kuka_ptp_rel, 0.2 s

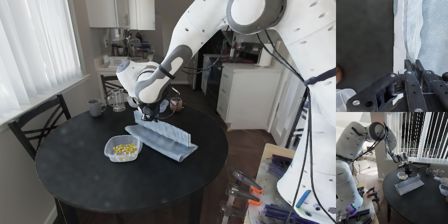R joints 7 36 -2 -98 -34 122 34, 642 -48 136, -7 -51 -86, 9 85 -51, 9. Camera 142 583 545, 51 -75 -41, -82 -57 1

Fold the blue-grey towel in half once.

PTP_REL {A1 3.82, A2 5.51, A3 -1.23, A4 4.65, A5 -2.32, A6 -4.00, A7 3.90}
GRIP(0.0)
